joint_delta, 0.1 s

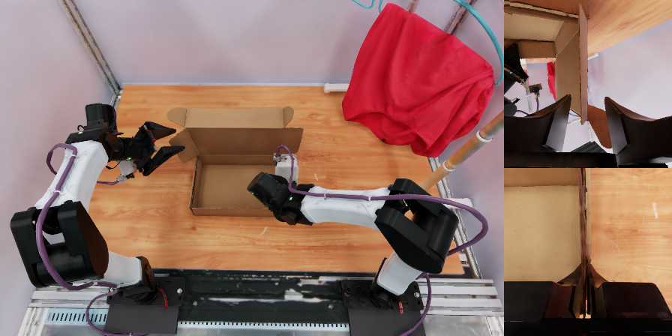R joints 57 98 52 -15 37 47, 262 -52 37, 70 -2 -71, -1 -100 1, 7. L joints 12 83 62 -43 42 -114, 352 240 197, 45 -58 -67, 86 50 14, 52. Camera -117 12 855, 51 2 -86, 2 -100 -2

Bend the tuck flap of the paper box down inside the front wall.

R500499500500500500493 L500514498508502499478
